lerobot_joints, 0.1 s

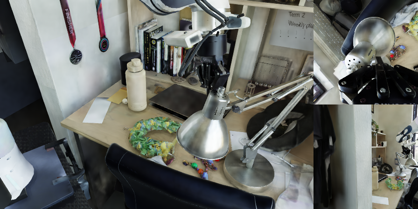R joints -18 11 -10 -99 -17 113 -6, 534 -349 343, -9 -29 -95, 27 91 -31, 0. Camera 124 -683 683, 46 67 -58, 82 -57 0
{"j1.pos": -17.8, "j2.pos": 11.4, "j3.pos": -10.0, "j4.pos": -98.6, "j5.pos": -16.8, "j6.pos": 112.6, "j7.pos": -6.3, "grip.pos": 0}

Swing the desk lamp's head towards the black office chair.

{"j1.pos": -20.7, "j2.pos": 8.2, "j3.pos": -11.2, "j4.pos": -103.6, "j5.pos": -16.7, "j6.pos": 118.5, "j7.pos": -17.8, "grip.pos": 0}
